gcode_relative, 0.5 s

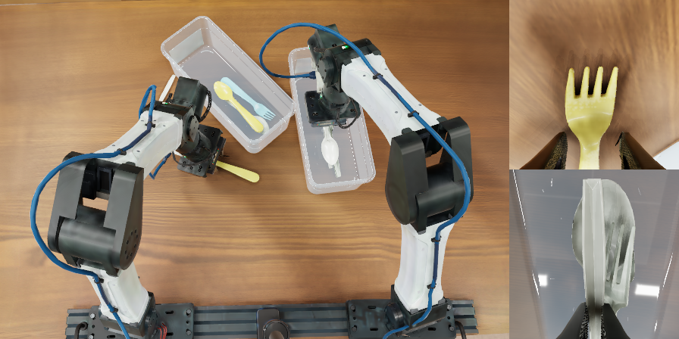R 401 -129 54, 1 1 -100, 9 -100 -1, 8. L 330 108 16, 1 -31 -95, 93 -35 12, 33. Camera 21 29 903, 31 0 -95, -2 -100 0

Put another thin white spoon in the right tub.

T1 G91 G1 X0.4 Y0.3 Z0.5 A-0.4 B0.1 C0.0 S0.0
T2 G91 G1 X-0.3 Y0.4 Z0.2 A0.0 B0.0 C0.0 S34.3
